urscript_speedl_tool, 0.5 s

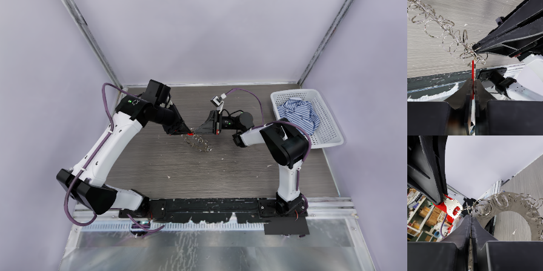R -40 640 391, -97 -23 -8, -23 80 56, 2. L -79 596 363, 47 83 30, 77 -55 30, 4. Camera 856, -2 87 49, 100 3 0

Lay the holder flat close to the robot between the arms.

speedl(in_tool([-0.003, 0.001, -0.002, -0.01, 0.00, -0.36]), a=5) # right
rq_move(255) # right
speedl(in_tool([-0.005, -0.008, 0.005, 0.00, -0.01, -0.10]), a=5) # left
rq_move(255) # left
